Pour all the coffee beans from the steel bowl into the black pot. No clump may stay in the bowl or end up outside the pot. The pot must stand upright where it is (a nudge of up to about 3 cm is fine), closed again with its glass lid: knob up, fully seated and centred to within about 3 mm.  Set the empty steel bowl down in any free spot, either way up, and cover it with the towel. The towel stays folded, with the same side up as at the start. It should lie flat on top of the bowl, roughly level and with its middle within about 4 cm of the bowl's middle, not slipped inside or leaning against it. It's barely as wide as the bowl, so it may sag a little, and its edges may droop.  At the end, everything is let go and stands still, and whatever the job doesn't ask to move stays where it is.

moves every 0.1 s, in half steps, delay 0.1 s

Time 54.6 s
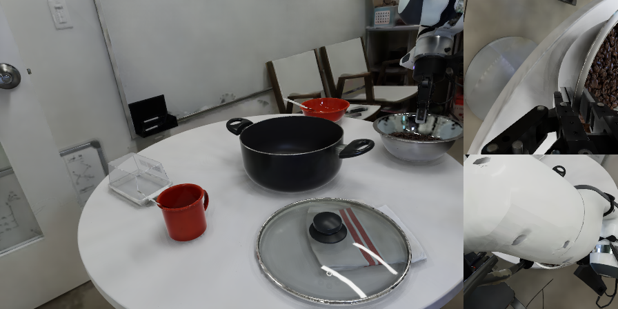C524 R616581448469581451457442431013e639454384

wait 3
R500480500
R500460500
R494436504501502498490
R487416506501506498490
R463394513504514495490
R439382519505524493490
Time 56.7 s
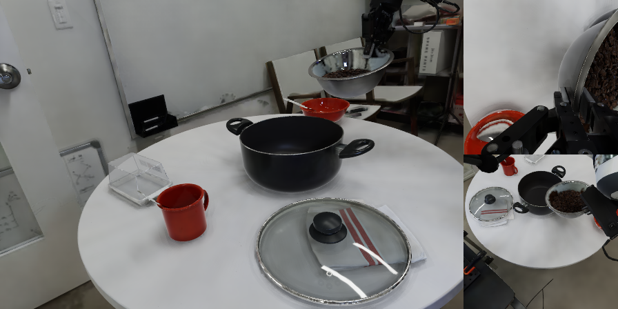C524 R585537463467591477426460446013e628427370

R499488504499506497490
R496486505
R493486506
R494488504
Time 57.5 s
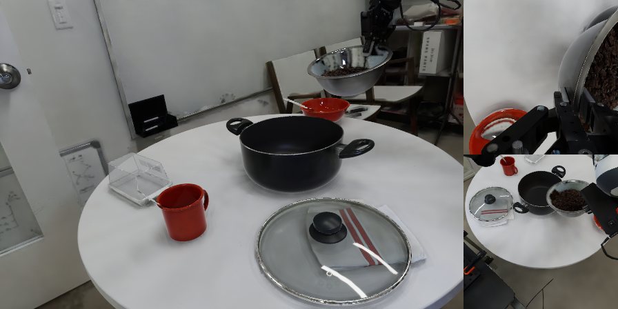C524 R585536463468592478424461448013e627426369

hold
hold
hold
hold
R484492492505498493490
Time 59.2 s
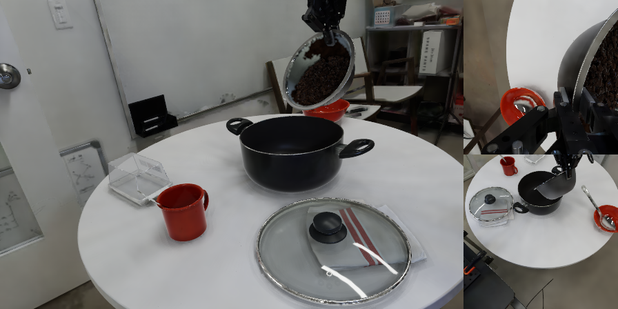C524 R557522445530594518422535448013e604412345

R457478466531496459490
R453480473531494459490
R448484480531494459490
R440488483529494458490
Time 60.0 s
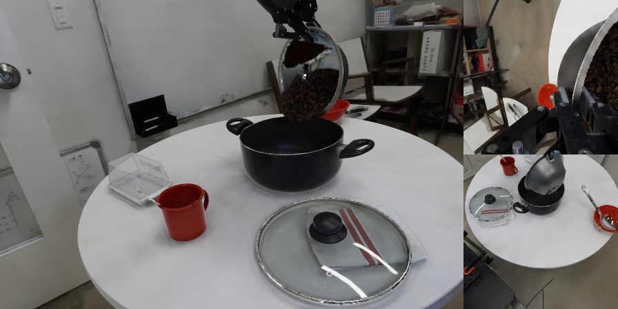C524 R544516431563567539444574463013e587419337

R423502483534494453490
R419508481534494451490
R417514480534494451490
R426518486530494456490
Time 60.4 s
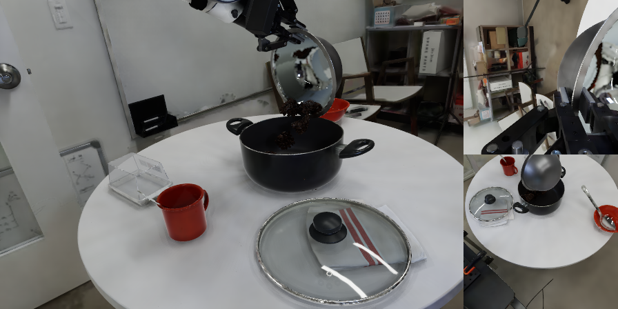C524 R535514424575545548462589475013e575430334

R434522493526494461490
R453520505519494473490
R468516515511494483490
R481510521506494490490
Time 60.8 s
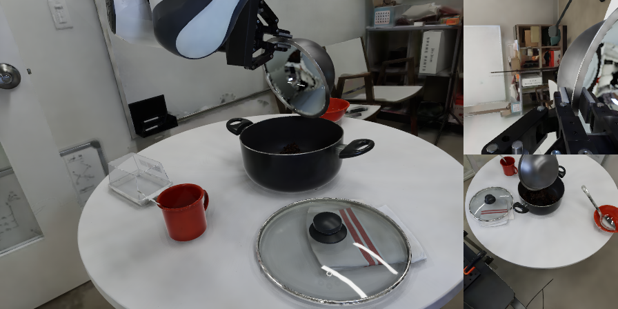C524 R527515420581527552477596486013e565444331

R487506521503494493490
R491504518500494494490
R490508513498494493490
R492512510498494493490
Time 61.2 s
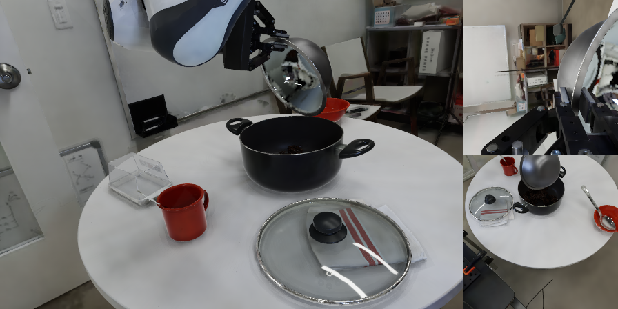C524 R526515421581525553478597488013e563447331

R494512509498496495490
R496510505
R497504503
hold
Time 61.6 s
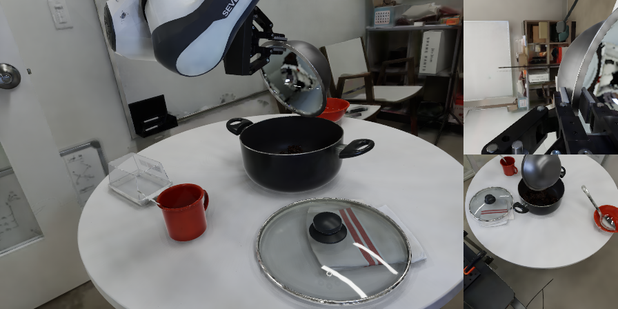C524 R525517422581522555482597487013e563449331

hold
hold
hold
R503502497
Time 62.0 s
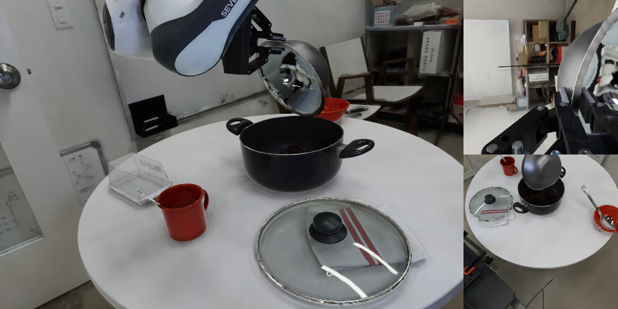C524 R525516423580523555482597487013e563449331

R503502497
R503502497
R501502496
R526488495500498500490
R547476495500496500490
R593464494500490500490
R631456494501484503490
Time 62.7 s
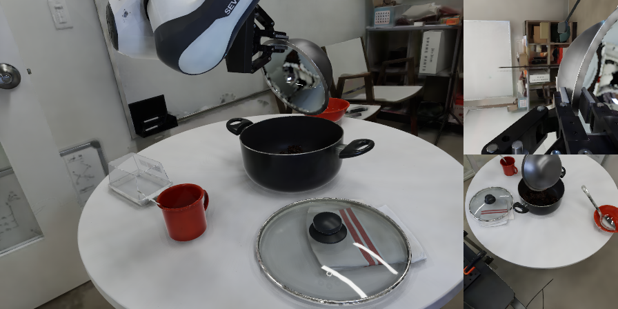C524 R527515423581521555483598487013e564446331

R665470490500480504490
R691486485499478504490
R707516476497478503490
R714544470497478503490
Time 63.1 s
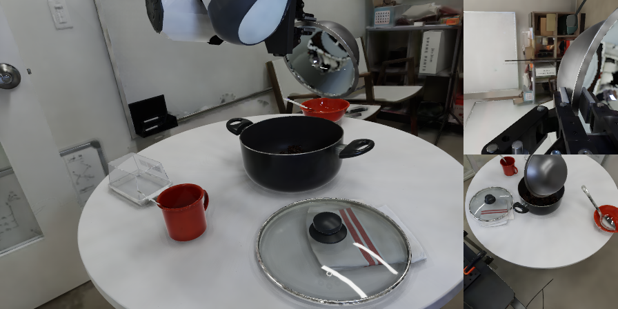C524 R544509425577519561485598488013e574429329

R708568468497478503490
R697576470498478506490
R685578472497478507490
R676578474496480509490
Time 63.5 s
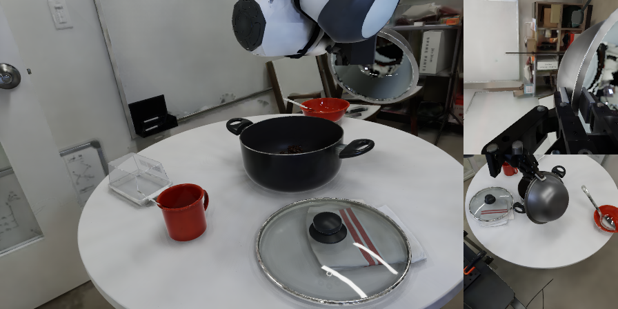C524 R572517424571517568490599487013e585416328

R667580475496482509490
R660582475497484507490
R623592471502488505490
R588602468506492502490
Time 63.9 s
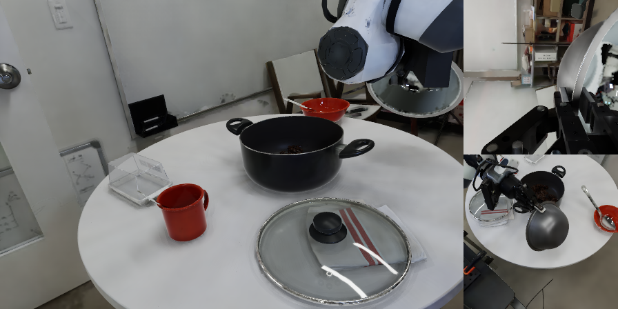C524 R595529422565516575492599486013e589414330

R543608467509496499490
R511612472513498494490
R497598480513498494490
R492578486513500494490
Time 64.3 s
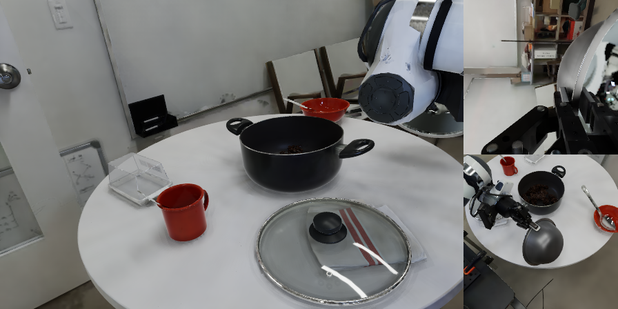C524 R603543418562514577493599488013e583420333

R497556492515504495490
R498540493515504495490
R502522494512506498490
R506510496509506499490
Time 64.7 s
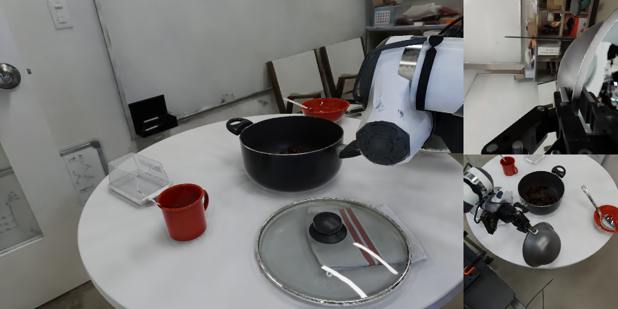C524 R600552416561509579497600491013e574431334

R510502495508506501490
R511500494506506502490
R514500492506506502490
R514500492506504502490
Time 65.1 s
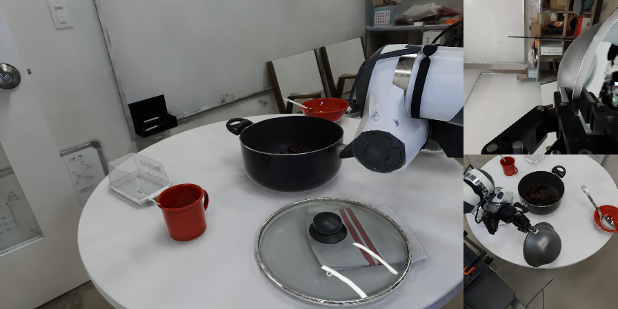C524 R600553417562507578497600493013e573433335

R511500494504504501490
R508500497
R507500498
R504500501
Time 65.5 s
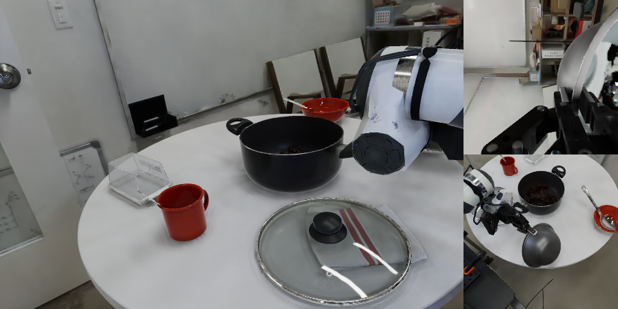C524 R601553416563507577496600495013e572433334

hold
hold
hold
hold
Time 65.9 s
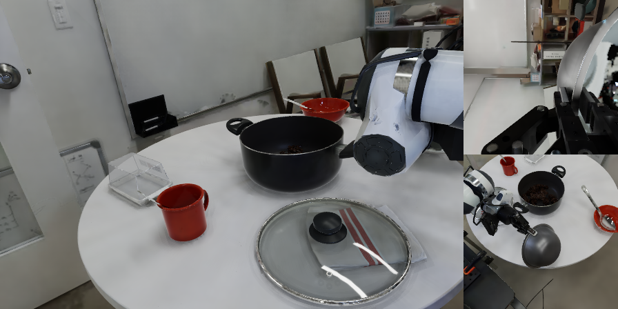C524 R602553416563506577497600495013e572434334

hold
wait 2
R496502494491500507540
R492502488482500514540
R487502484472500523540
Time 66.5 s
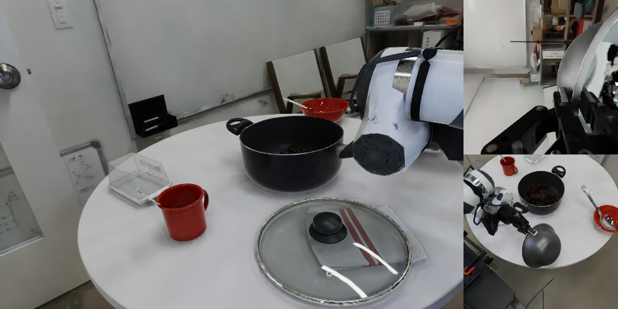C524 R601554416563507577496600494018e572433334

R489500479463500528540
R495508479455498534540
R501518481449498536540
R504528480449498536535
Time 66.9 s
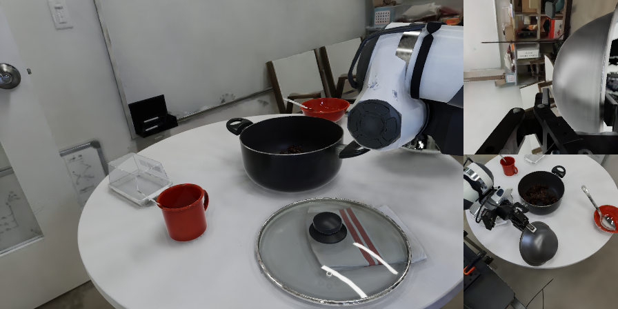C524 R598557414561527575482596480053e578426334

R502532477451498537527
R492532467461498528518
R484530459471496519509
R475532454484494509500
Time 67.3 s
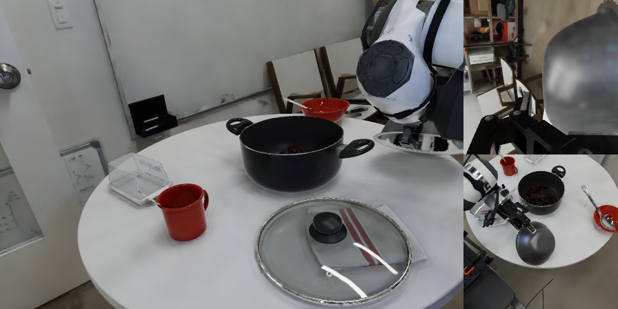C524 R597563412555552565466586461084e587419337

R470538450493494502500
R470544450500496496500
R475552454505498493500
R478556463513500490500
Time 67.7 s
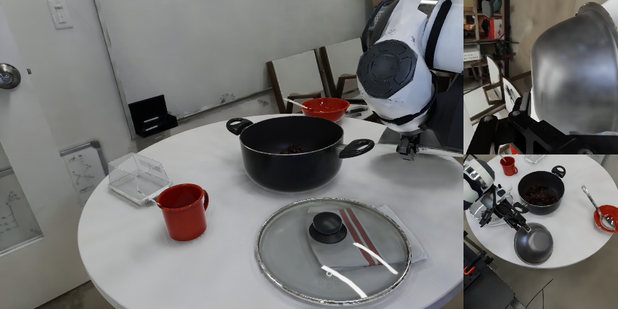C524 R593568406552556564465583457085e586420337

R479558472516500487500
R480558479517500485500
R479558481517500485500
R478542480512500492500
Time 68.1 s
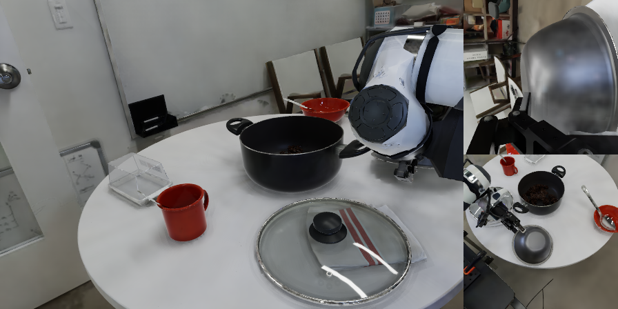C524 R590576401555550567469587461085e577428336

R473528475505500498500
R469508469497500503500
R467492463493500508500
R468482462487500510500
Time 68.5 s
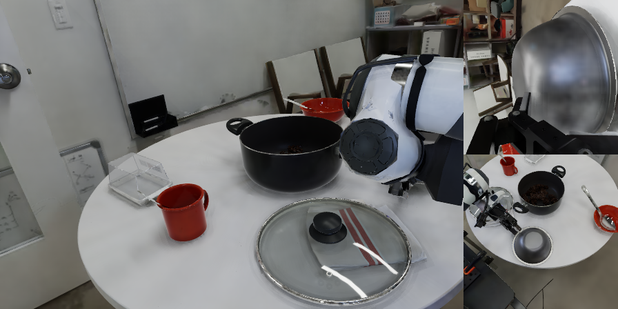C524 R586581397555548568470588462085e573434335

R469476460484500513500
R482476465486500509500
R496480473487500506500
R504484478490500503500
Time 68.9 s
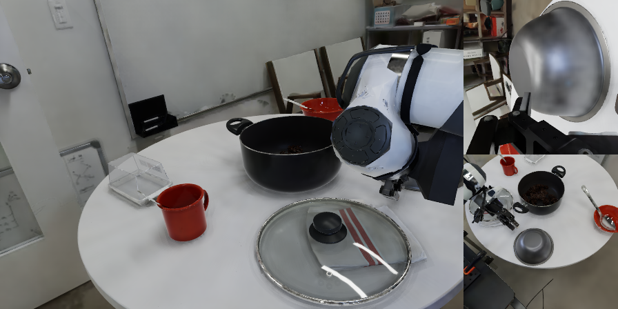C524 R581579394553553567466585460085e574431334

R507490481491500501500
R508494484491500501500
R507494483491500501500
R507494488494500500500
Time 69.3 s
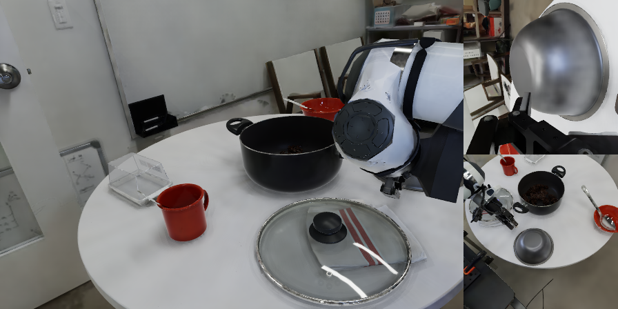C524 R581579393552554566465584459085e575429334

R505492493
R501494496
hold
hold
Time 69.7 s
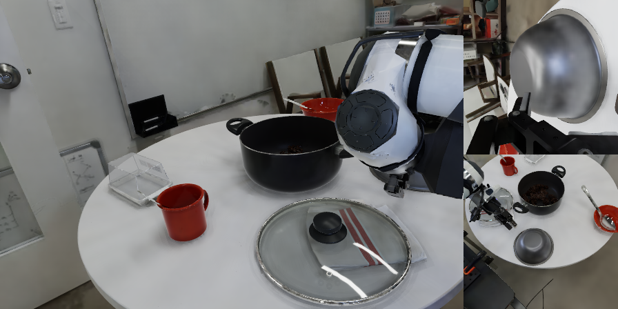C524 R582577392552556564465583457085e577427335

hold
R500504500
hold
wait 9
R497502503
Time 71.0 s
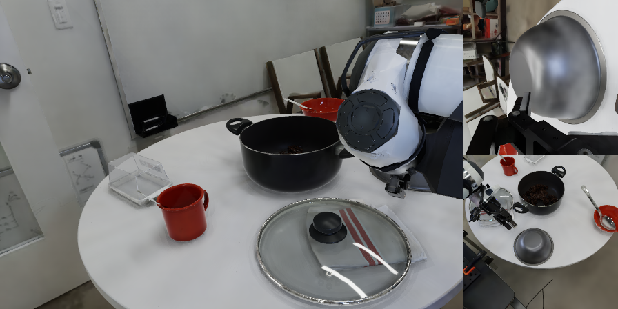C524 R582578391552556564466583456085e577427335

R497500503
R497500503
R493484502493500506500
R492468499487500512500
R490446494477500519500
R495422491469500524500
R486392475460502530500
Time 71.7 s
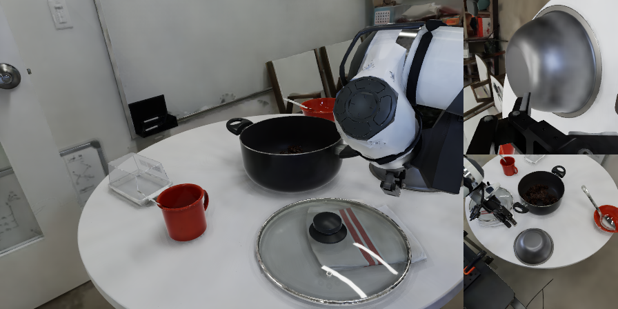C524 R579576391550561562462579452085e581423334

R475370460455502534500
R448360436456500534500
R428358420459498533500
R411370405462496532500
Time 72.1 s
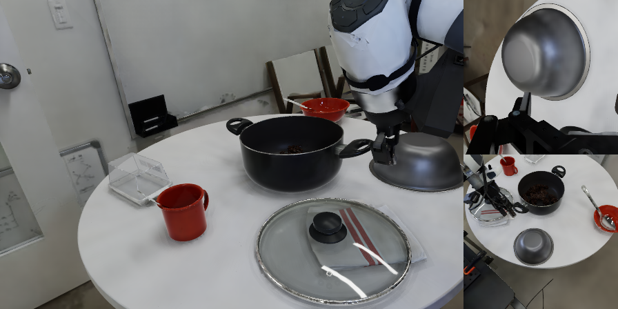C524 R572562387541579546449561440085e597409331

R403386397462494530500
R398432398462494530500
R397472401462494532500
R400528409462496530500
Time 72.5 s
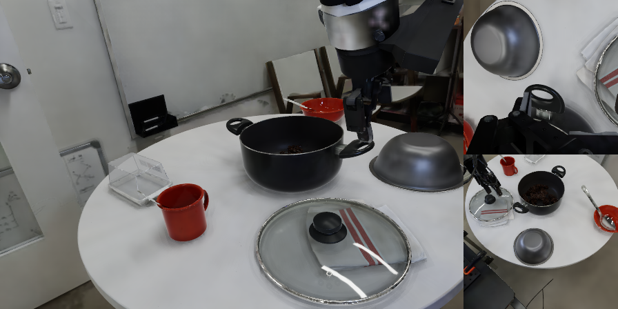C524 R555548372527592529441539430085e609401322

R402568416464496527500
R404592428467496524500
R405604437468496522500
R419590455474498518500
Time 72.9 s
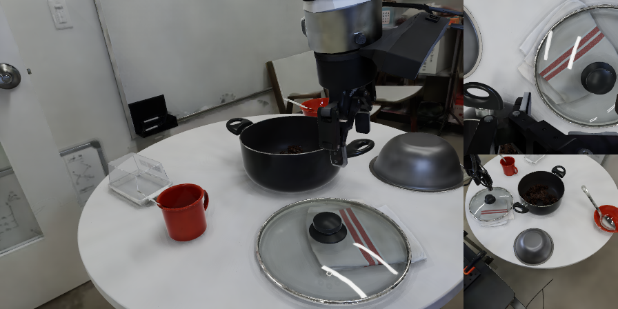C524 R540555358513598512437517424085e605403323

R434570472480498513500
R456542491488498508500
R473518502495498507500
R484504509498498506500
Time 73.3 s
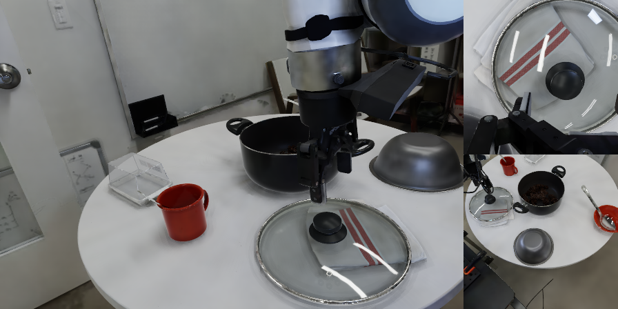C524 R532565352508600502437506423085e595409329

R490496509
R493496508
R493496506
R496496505
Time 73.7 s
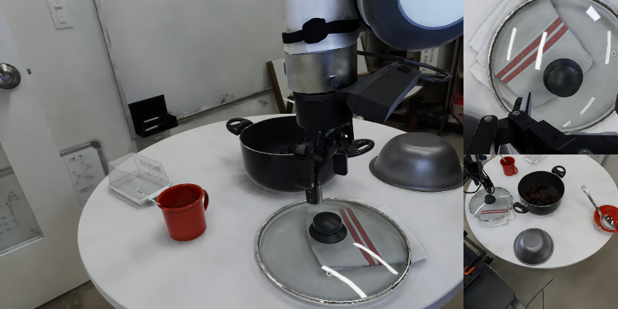C524 R531566352507600501437505423085e595410330

R499498504
hold
hold
hold
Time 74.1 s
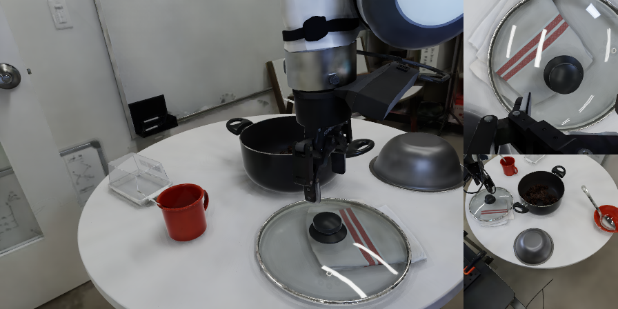C524 R531566353505600501437504422085e595410331

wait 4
R503526499500500500495
R504552501500500500495
R506582502
R507604505
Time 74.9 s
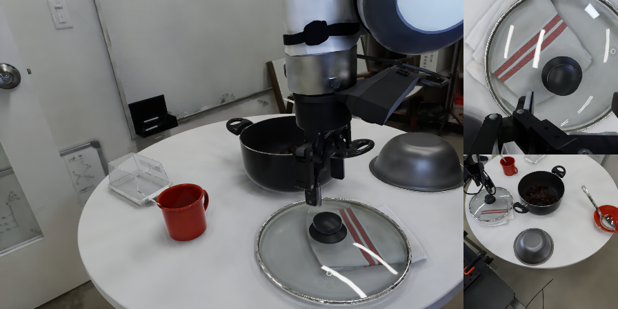C524 R531568353505600500437503422079e593412332

R504596506
R498582506
R493552506
R490528509505502498500
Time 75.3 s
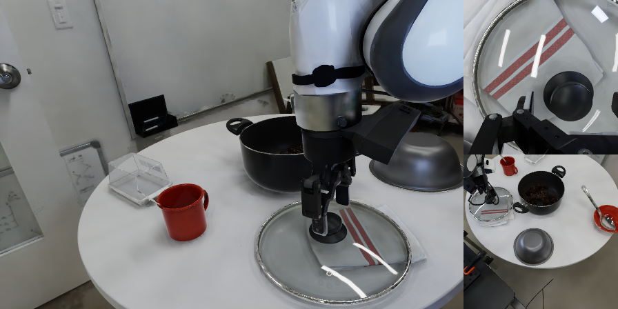C524 R533580352505600499438502422079e586419336

R492512510505502498500
R494506510507502498500
R497504507505502498500
R500504506505502498500
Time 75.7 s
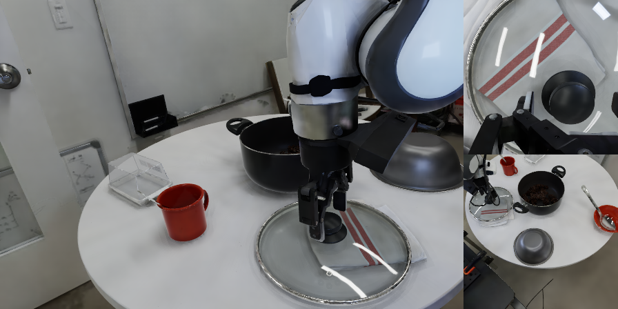C524 R531582353505600499438502422079e584421336

R500504504
R501504503
R501504503
hold
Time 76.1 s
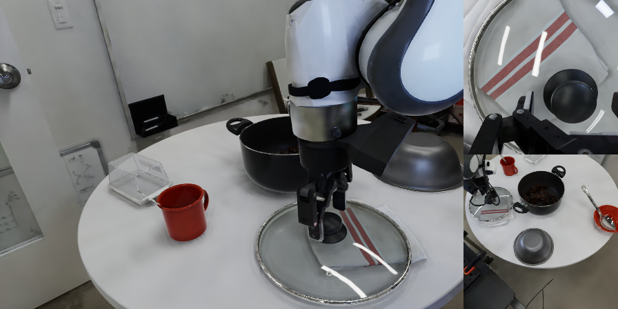C524 R531583353505600501437504422079e583421336

hold
hold
hold
hold
R501498498500500500460
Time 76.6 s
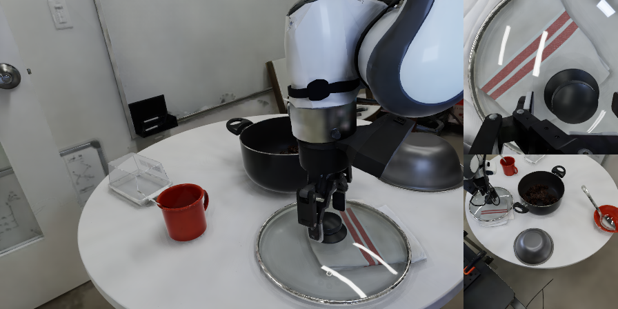C524 R531583353506600501437504423079e583421336

R501498498500500500460
R501498498500500500460
R501498498500500500460
R501498498500500500460
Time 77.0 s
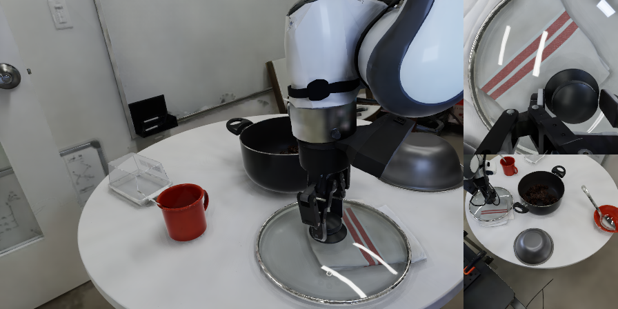C524 R531583353506600501437504423053e583421336

R501498498500500500460
R501498498500500500460
R501498498500500500460
R501498498500500500460
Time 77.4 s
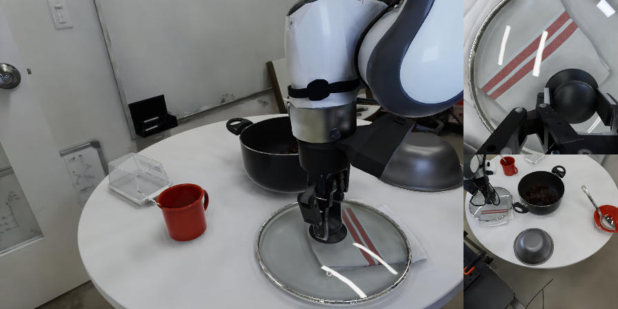C524 R531583353506600501437504423046e583421335

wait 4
R501476498
R501454498
R501424498
R503398499500498500490
R507360503501498503490
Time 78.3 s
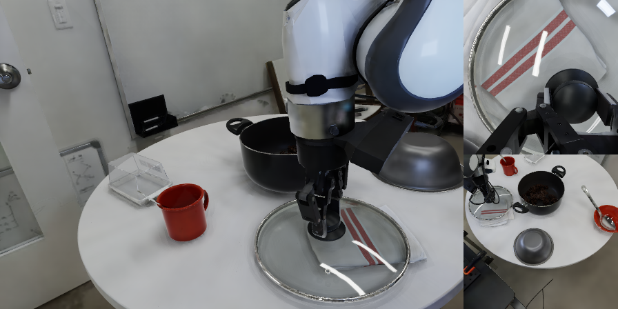C524 R530580353506600502437505422046e585419334

R512332509502496505490
R516316526504494506490
R519310540506492507490
R519326567506490507490
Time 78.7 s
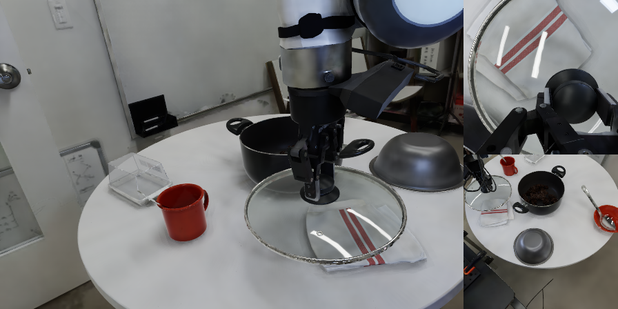C524 R528561355503600503437505422046e596409329

R518344591505490509490
R514378617505490509490
R509406635503490508490
R499436650503490508490
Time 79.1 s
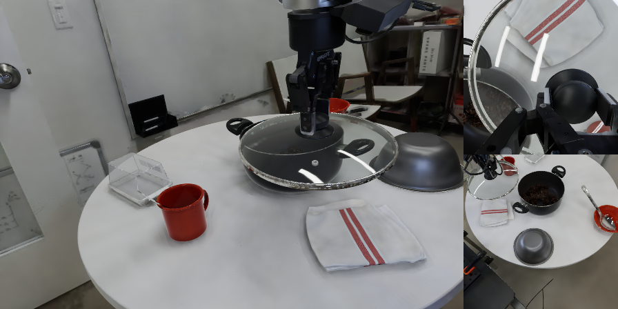C524 R529541368499600507440505420046e609401323

R488458661502490507490
R482476665502490507490
R476492669502490507490
R472510670502490507490
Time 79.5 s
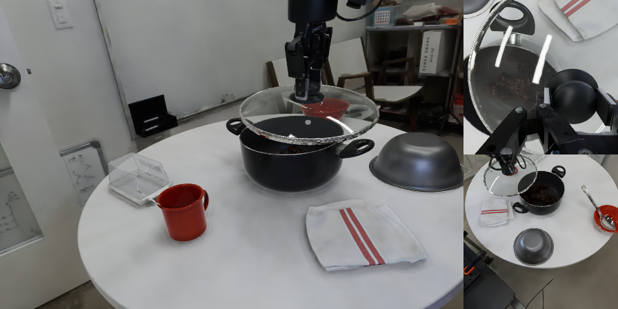C524 R531535390496599511442506419046e611402328

R469520673501490509490
R467542661501490509490
R468560653502490512490
R468568614502490512490
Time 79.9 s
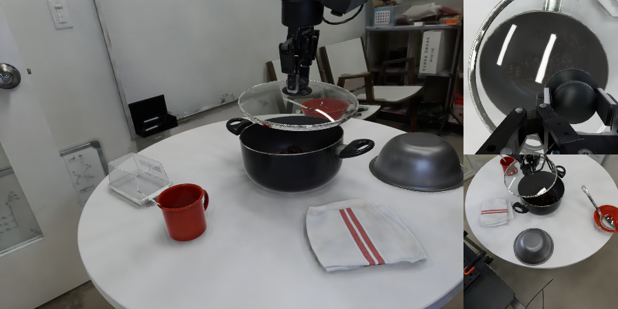C524 R530538412494599512444506417046e606408339

R470568581503492510490
R472542549503494510490
R474516533503494508490
R478494528503494508490
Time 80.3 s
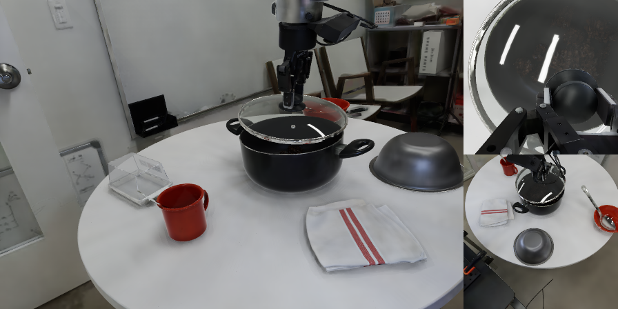C524 R529550421492599511446505416046e601416348

R482482525503496508490
R484480524503496508490
R485482522502496507490
R489486517502496505490
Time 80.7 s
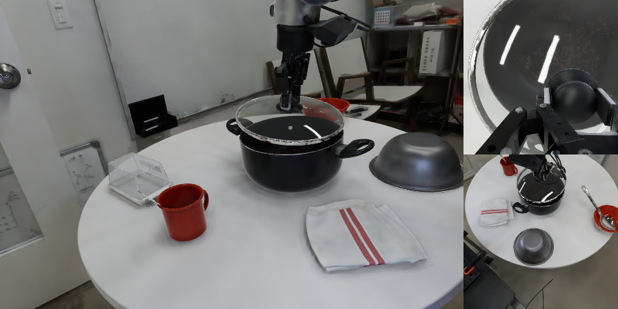C524 R527550423491599512447505416046e600417349

R495492513
R500498506
hold
hold
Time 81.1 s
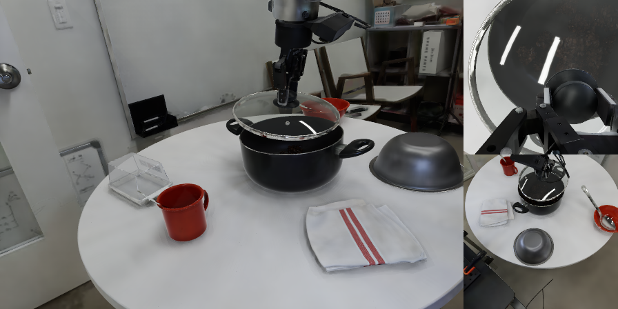C524 R526548425489599513448505415046e601417349

R500502496
R498502495
R499502497
hold
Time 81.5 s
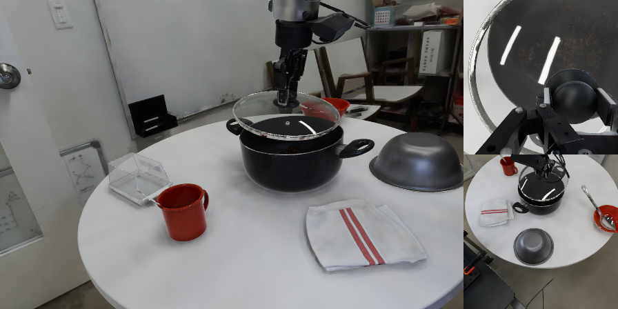C524 R526548425489599513448505415046e601417349

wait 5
R501514498496500499490
R501530496495500496490
R504538495494500493490
R504542495492500493490
